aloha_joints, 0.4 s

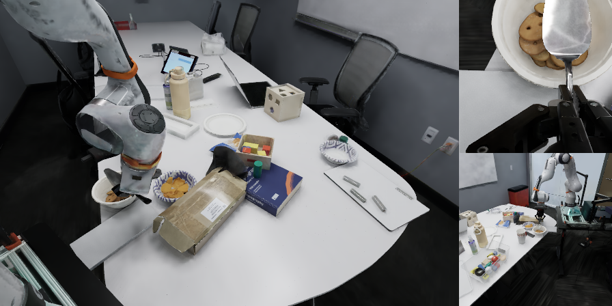R joints 20 20 5 -149 94 157 25, 343 198 92, 1 46 -89, 100 -3 -1, 8. Camera 93 -330 639, 65 46 -61, 60 -80 3
[0.357, 0.346, 0.092, -2.596, 1.633, 2.747, 0.431, 0.09]

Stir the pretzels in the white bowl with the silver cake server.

[0.706, 0.104, -0.083, -2.779, 0.820, 2.957, 1.432, 0.00]
